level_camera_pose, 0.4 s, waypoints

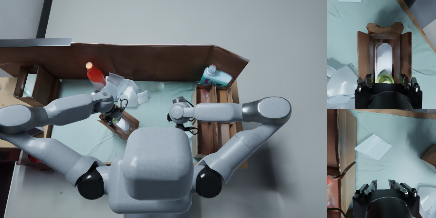R 72 1141 333, -3 98 21, -100 -1 -10, 29. L -267 1200 343, 0 100 0, -59 0 -81, 64. Camera 1395, 1 95 32, 100 -1 0
R518785333497598521400499490029 L433800336500600500441500419064

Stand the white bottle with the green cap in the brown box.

R518785333497598521400499490030 L433779336501600500441501419080
